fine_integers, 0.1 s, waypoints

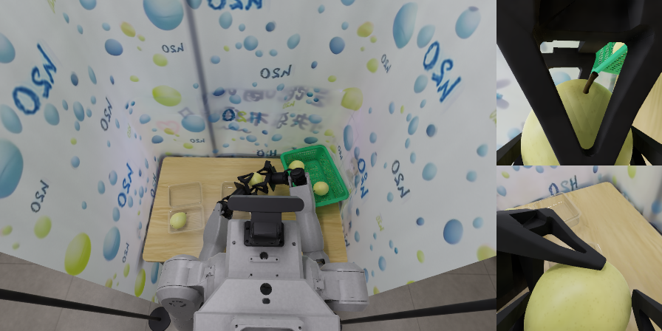R 519 16 191, 15 89 -42, 96 -23 -16, 82. L 519 27 182, 77 -63 -9, -37 -33 -87, 73. Camera -115 30 1343, 53 2 -85, 3 -100 -1
51923,1599,19125,-17540,-12464,-9629,8197,51943,2721,18222,-13856,16466,-19407,7345

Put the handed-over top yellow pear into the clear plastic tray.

51907,1628,19018,-17586,-12479,-9623,9000,51941,2707,18005,-13909,16471,-19418,6780
